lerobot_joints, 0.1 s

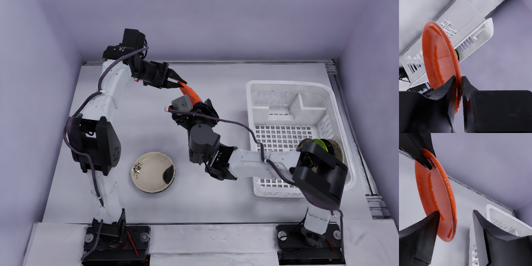R joints 63 104 66 42 59 -36, 345 38 261, 100 8 1, 6 -84 54, 48. L joints -9 116 115 -62 40 -76, 432 100 258, 24 -68 -69, 75 -32 57, 5. Camera -161 48 968, 50 -1 -87, -1 -100 0
{"right_j1.pos": 63.4, "right_j2.pos": 104.3, "right_j3.pos": 65.6, "right_j4.pos": 42.1, "right_j5.pos": 59.4, "right_j6.pos": -35.6, "right_grip.pos": 52, "left_j1.pos": -9.3, "left_j2.pos": 115.6, "left_j3.pos": 114.8, "left_j4.pos": -62.2, "left_j5.pos": 39.6, "left_j6.pos": -75.8, "left_grip.pos": 6}

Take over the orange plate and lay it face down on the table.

{"right_j1.pos": 64.3, "right_j2.pos": 103.4, "right_j3.pos": 65.2, "right_j4.pos": 41.7, "right_j5.pos": 60.2, "right_j6.pos": -35.7, "right_grip.pos": 53, "left_j1.pos": -9.3, "left_j2.pos": 115.6, "left_j3.pos": 114.5, "left_j4.pos": -61.9, "left_j5.pos": 39.8, "left_j6.pos": -75.5, "left_grip.pos": 0}
